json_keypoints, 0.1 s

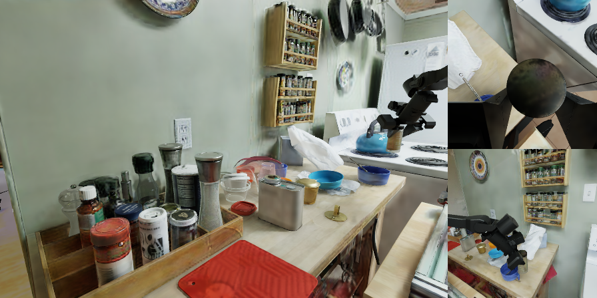R 269 -346 178, 43 -39 -81, -67 -74 0, 41. Camera 41 759 316, 74 -64 -21, -65 -76 -1
{"arm": {"points": [217.1, -298.8, 275.4, 289.5, -323.2, 177.9, 248.2, -368.6, 177.9]}}

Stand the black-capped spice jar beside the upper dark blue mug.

{"arm": {"points": [217.7, -298.3, 260.2, 276.0, -338.0, 162.5, 262.5, -352.8, 162.6]}}
